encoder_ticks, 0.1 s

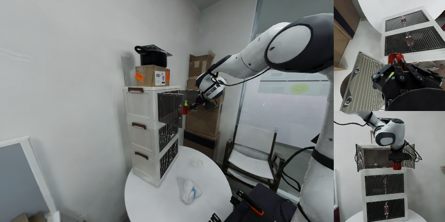R joints -8 7 -11 -113 54 146 -75, 687 -178 617, 68 21 -70, -28 96 2, 15. Camera 71 404 831, 84 -48 -26, -50 -87 -2
1953,2127,1921,764,2661,3709,1195,15

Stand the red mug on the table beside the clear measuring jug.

1928,2139,1919,742,2740,3706,1090,0
